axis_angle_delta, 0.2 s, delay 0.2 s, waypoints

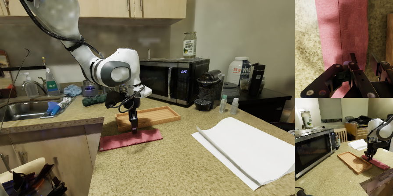R 476 15 34, 1 0 -100, 50 86 0, 30. Camera 165 -434 375, 62 71 -33, 74 -67 -3

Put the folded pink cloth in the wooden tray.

position: -0.3 0.0 -0.1; rotation: 0.35 0.72 0.61 0.7; gripper: 3.0
